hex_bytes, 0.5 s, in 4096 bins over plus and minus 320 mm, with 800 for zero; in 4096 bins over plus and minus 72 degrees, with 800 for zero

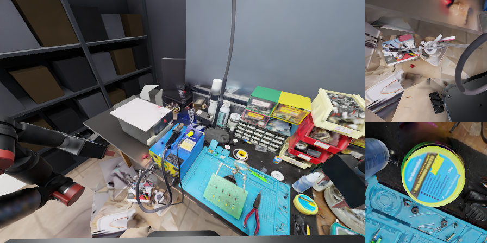R 551 512 184, 11 99 -1, -15 1 -99, 70. L -322 416 312, 16 88 45, 95 0 -33, 70. Base. Camera 648, 0 64 77, 100 0 0

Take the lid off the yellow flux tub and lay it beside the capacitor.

7FA85B8787C67BAA2000088495076673D8C69020008018007FE
